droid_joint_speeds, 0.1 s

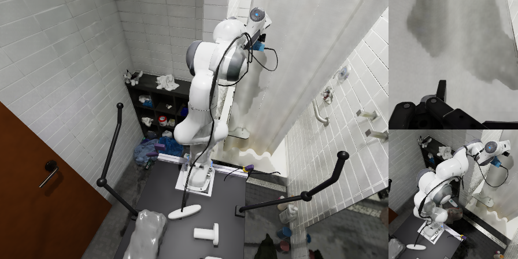R joints 22 -2 -37 -111 18 159 -24, 697 -190 968, 76 -8 -64, 10 99 0, 88. Camera -521 -84 1424, 64 15 -75, 22 -97 0

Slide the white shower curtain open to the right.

[-0.25, 0.28, -0.15, 0.31, 0.59, -0.17, -0.54, 0.00]
